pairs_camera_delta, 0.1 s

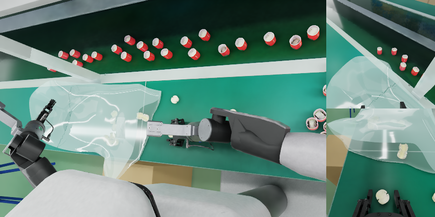R 26 82 953, -41 10 91, 9 -98 15, 42. L -422 7 1017, -13 -39 91, 64 -73 -22, 70. Camera 866, -49 -18 -85

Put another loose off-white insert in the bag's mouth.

R: position x=+2 y=+2 z=+6 rotation rx=+0.0 ry=-0.1 rz=+0.0 grip=+1
